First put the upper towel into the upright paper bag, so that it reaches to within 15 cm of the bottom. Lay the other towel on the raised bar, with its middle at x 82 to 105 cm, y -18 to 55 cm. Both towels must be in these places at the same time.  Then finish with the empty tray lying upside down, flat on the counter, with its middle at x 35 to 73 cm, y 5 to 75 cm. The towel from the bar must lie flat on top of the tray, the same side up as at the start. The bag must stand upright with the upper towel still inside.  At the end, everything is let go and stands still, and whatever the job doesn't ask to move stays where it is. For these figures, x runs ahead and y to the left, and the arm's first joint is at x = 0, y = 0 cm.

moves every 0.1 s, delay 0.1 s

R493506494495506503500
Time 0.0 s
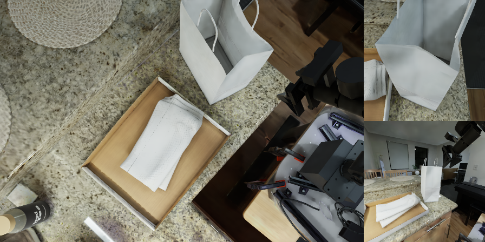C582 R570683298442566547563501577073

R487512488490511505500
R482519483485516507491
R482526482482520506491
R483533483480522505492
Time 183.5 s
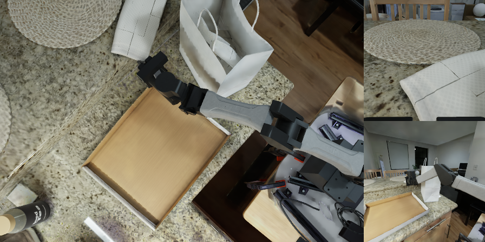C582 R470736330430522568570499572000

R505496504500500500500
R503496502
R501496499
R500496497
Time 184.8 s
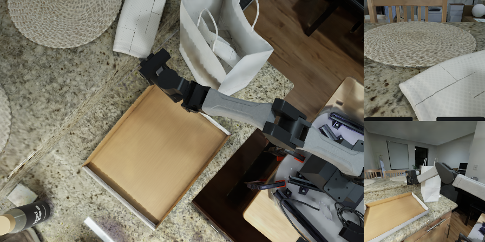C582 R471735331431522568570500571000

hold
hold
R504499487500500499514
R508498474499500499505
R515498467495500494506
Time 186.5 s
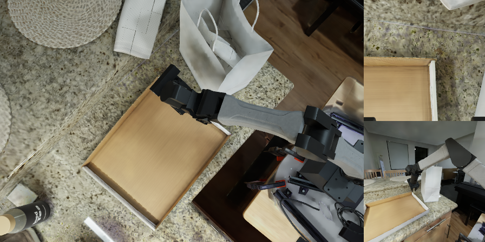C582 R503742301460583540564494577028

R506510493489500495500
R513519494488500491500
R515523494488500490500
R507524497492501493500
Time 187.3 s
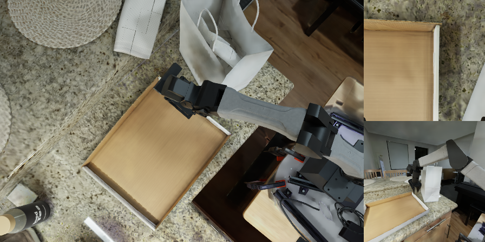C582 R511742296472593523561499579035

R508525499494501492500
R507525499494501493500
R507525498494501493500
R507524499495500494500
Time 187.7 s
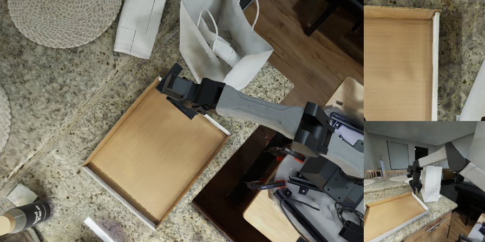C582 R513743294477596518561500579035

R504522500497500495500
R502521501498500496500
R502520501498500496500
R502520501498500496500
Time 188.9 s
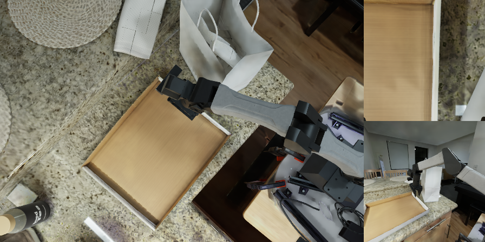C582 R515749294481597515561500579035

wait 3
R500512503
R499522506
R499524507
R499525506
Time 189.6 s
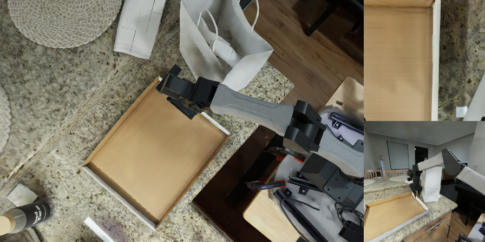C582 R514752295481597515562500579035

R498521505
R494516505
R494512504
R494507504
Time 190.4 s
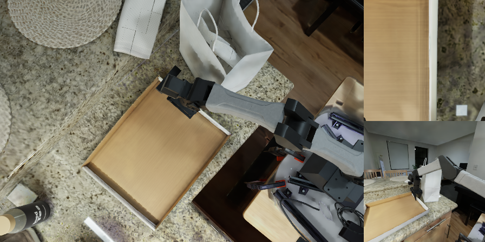C582 R514761297483598514563499578035

R495510503
R495506503500498502487
R495503502500498502487
R496501502501498502495
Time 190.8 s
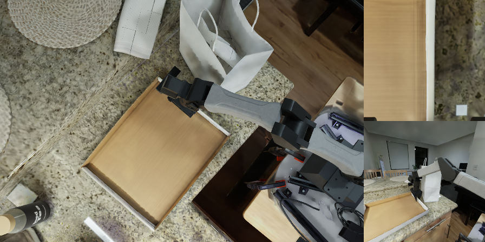C582 R514763298483598514563499578017

R495501501501498502505
R496501500
R498501500
R498501500
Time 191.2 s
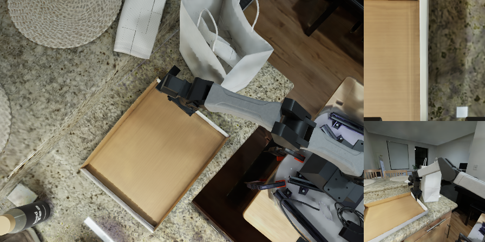C582 R513763298482597515562500578023

R499501499500499500488
R500501498499499500488
R500501498
hold
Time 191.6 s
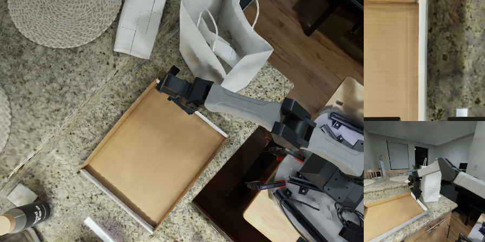C582 R513763298481597515562500579009

hold
hold
R500501499500500500490
R500501499500500500490
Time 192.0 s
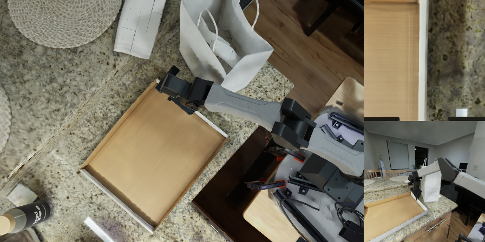C582 R513763298481597515561500579008

R501501499500500499493
R502501500500500499493
R502501500500500499493
R502501500
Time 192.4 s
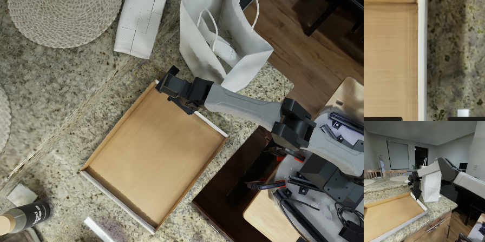C582 R512763298481597514561501579007

R502501500
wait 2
R502477496506497500493
R502452492512494501493
R503430492517492502493
R496409493522489505493
R492422499519491507493
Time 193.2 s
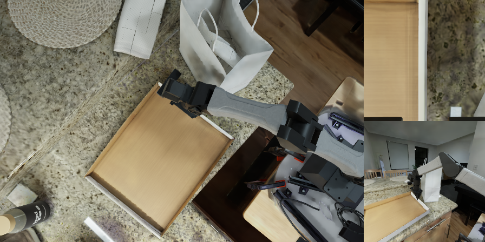C582 R515754294482596521556493582007

R493420504519492507493
R497419506519492507493
R498411509521492507493
R499425508517494507493
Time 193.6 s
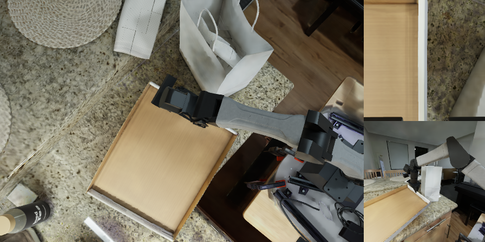C582 R513738295477591533549481585007

R495418506518492508493
R493413503520491508493
R493426503516493508493
R490413504519492510493
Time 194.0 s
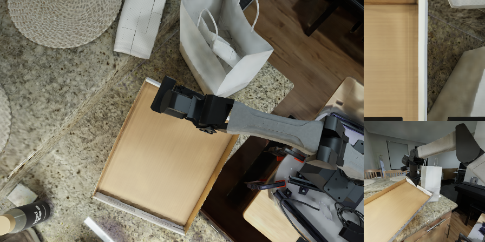C582 R513723296472585544542469586007

R493427505515494510493
R493417503519493511493
R491407501522491512493
R492417500519493511493
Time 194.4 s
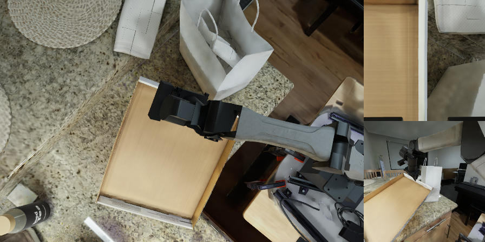C582 R510709296465577553534457584007

R491411498521492512493
R495428501516495511493
R495421499519494511493
R493413495522492511493
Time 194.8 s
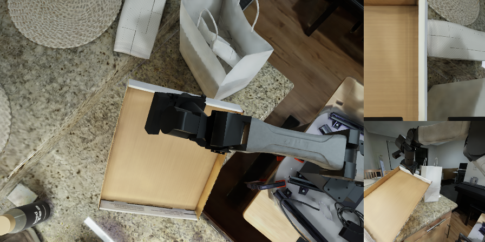C582 R506697294458568560527446580007

R495421495518494511493
R495415490519492513493
R500426496515496512493
R500424494518495512493
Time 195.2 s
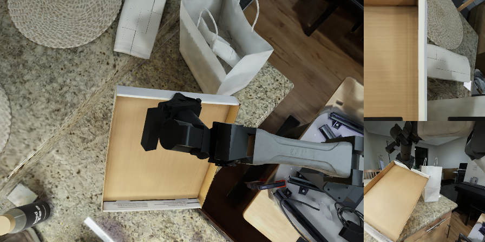C582 R501686291449557564522436574007

R499424492521494511493
R496424487524491510493
R500429483526490507493
R499438480526490505493
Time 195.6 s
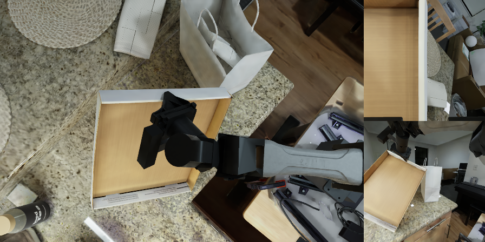C582 R494669287435535568522424561007

R499444480526490504493
R498452480526490503493
R498457479526490503493
R497464478527490502493
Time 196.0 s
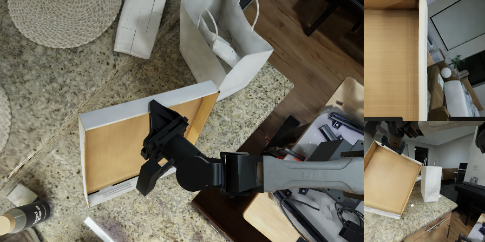C582 R488660280426516565522414545007

R495469476527490501493
R493478475527489501493
R489485474527488501493
R486497473527487501493
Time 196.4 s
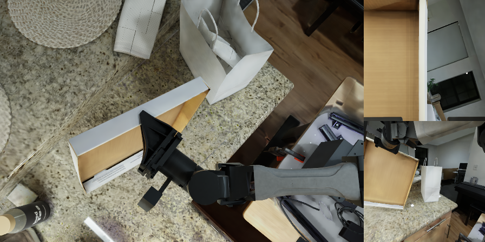C582 R483655273419492558525406522007

R483509472527486500493
R482524473527486497493
R483531476525488496493
R487525480521489497493
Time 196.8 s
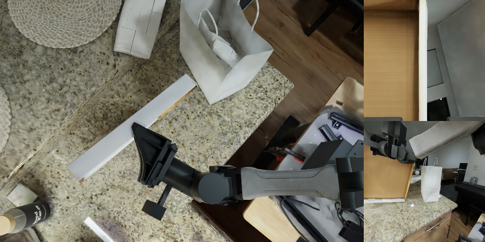C582 R478659266414475544528404501007

R491521485517491498493
R494519489513493498493
R496518492511494498493
R498516496508495499493
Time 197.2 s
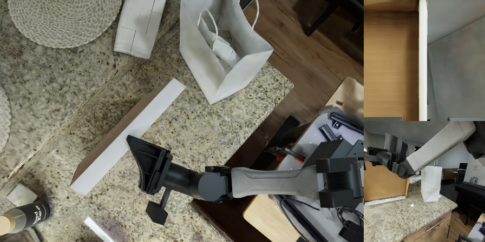C582 R475664261410470533528405489007

R499514499507496499493
R499513501506497499493
R500513503505497500493
R500513503505497500493
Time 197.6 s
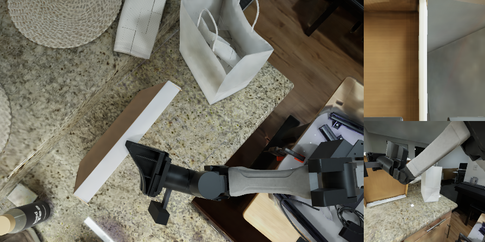C582 R474667259409468527529406484007

R501511503504498500493
R501509504
R502506505
R503504505
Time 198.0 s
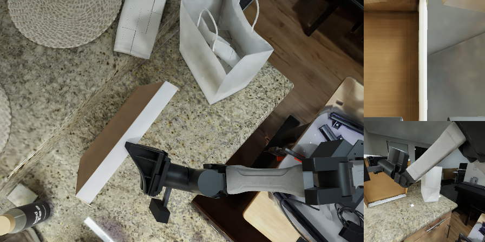C582 R474669259409467524529406481007

R504504506
R504503506
R503503506
R502501505
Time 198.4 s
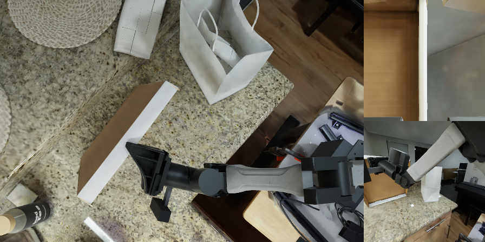C582 R474670259409466523529407480007

R502501504
R502500503
R501500502
hold
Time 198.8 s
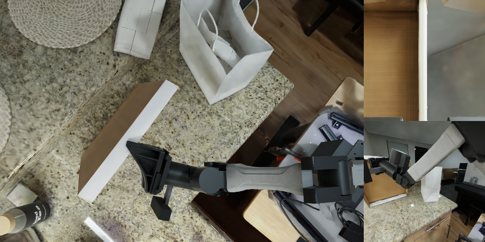C582 R474670259409466523530407480007

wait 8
R502501501
R504503501
R505505501
R505506501
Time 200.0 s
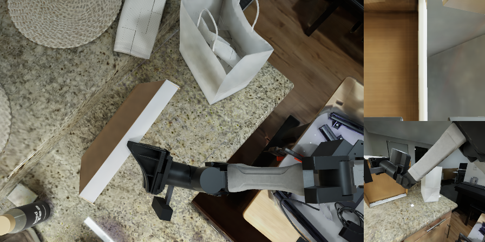C582 R475670259409466523530407480007

R504503501499501500514
R503501501499501499510
R503497500499501499521
R504488497501501501507
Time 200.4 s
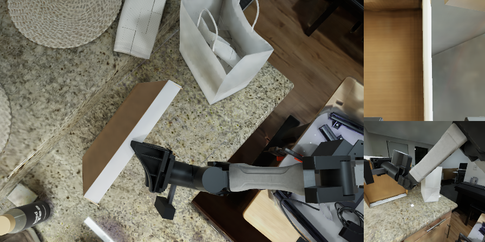C582 R476672260408468523529406483022

R510492493501501499511
R516492488502501498500
R522497481501501496506
R524500476500501496500
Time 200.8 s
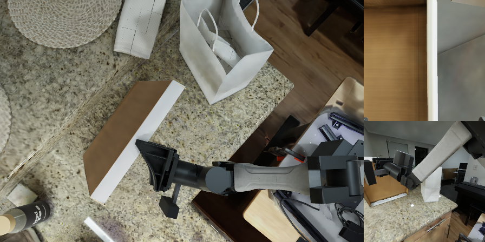C582 R481675261407474526523404485034

R527503469500500495509
R529505465500499494507
R521499471501499497500
R520497472501499497507
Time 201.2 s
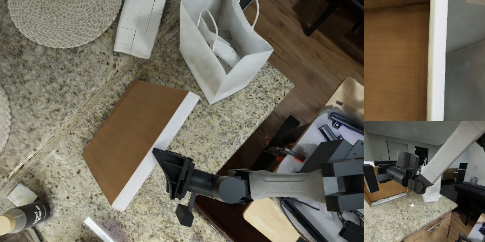C582 R489682255406483528514402488043

R523499472500499497507
R522496473501499498505
R522497471500499498505
R522500471500499497505
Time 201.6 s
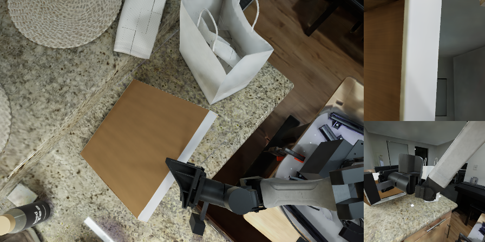C582 R497691250405494530504400491052

R520499473500499498500
R519502473500498498500
R519505473500498498500
R516503475500498498500
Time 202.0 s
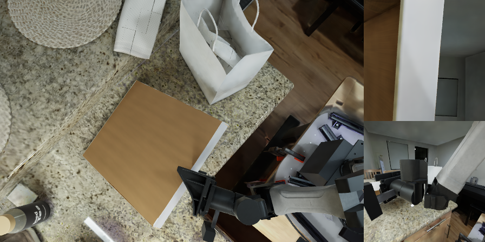C582 R504698245405502531496400494055

R515506474499498498500
R515508475499498498500
R513506476499498499500
R512510476499498498500
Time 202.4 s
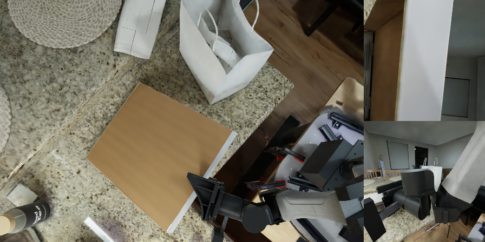C582 R511708241406510532488401497055

R511515476499498497500
R509516478499497496500
R508523478499497495506
R508529478499497494506
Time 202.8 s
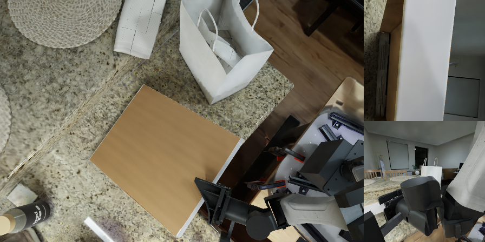C582 R516715237407517533482402502057

R506530478500497494500
R506535478500496493500
R505536479499496493500
R504533480499496494500
